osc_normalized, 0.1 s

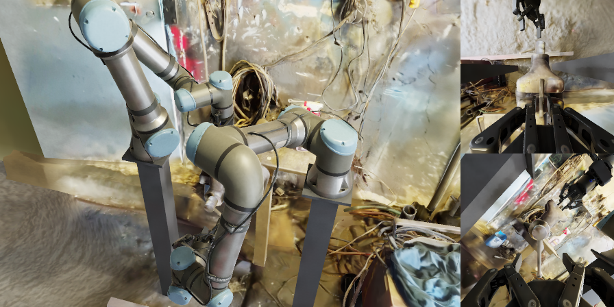R -147 39 34, 100 -4 0, -3 -66 75, 88. L 62 65 202, 0 0 -100, 5 100 0, 28. Camera -1098 -297 1243, 73 21 -66, 28 -96 0

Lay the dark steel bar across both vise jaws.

[0.000, 0.000, 0.000, 0.000, 0.000, 0.000, -1.00, 0.004, -0.002, 0.070, 0.000, 0.000, 0.000, -0.06]
